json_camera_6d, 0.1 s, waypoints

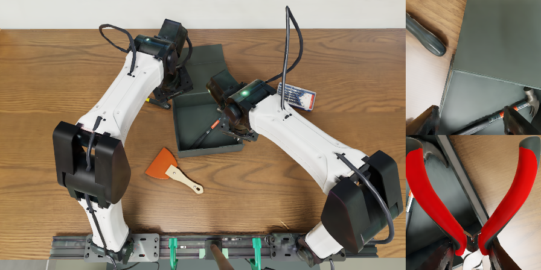R 101 -13 713, 9 18 98, 94 30 -14, 28. L -77 -122 734, 8 14 99, 91 -41 -2, 45. Camera 789, 0 -33 -94
{"right": {"position": [0.101, -0.013, 0.713], "rotation": [0.324, -0.935, 0.146, 0.942, 0.305, -0.142], "gripper": 0.028}, "left": {"position": [-0.077, -0.122, 0.734], "rotation": [-0.404, -0.900, 0.163, 0.911, -0.412, -0.019], "gripper": 0.045}}

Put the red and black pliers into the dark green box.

{"right": {"position": [0.067, -0.026, 0.711], "rotation": [0.221, -0.962, 0.162, 0.974, 0.210, -0.081], "gripper": 0.000}, "left": {"position": [-0.092, -0.121, 0.753], "rotation": [-0.554, -0.811, 0.188, 0.831, -0.552, 0.067], "gripper": 0.045}}
